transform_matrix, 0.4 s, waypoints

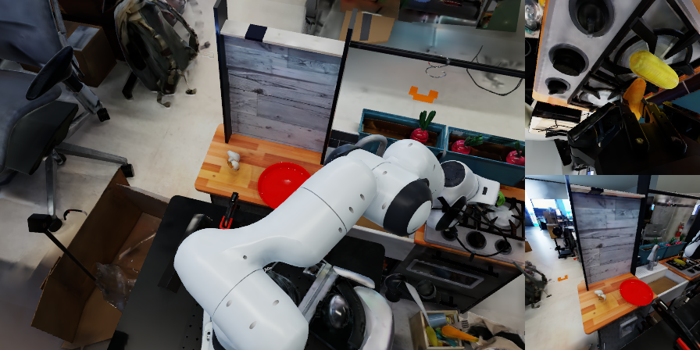R 609 -526 74, 37 -47 -80, 80 60 1, 21. Camera -185 -96 1265, 50 15 -85, 29 -96 0
matrix: -0.476 0.797 0.372 0.609 0.641 0.604 -0.473 -0.526 -0.602 0.014 -0.799 0.074; gripper: 0.021

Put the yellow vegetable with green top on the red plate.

matrix: -0.705 0.626 0.332 0.540 0.566 0.779 -0.268 -0.367 -0.426 -0.001 -0.905 0.110; gripper: 0.000
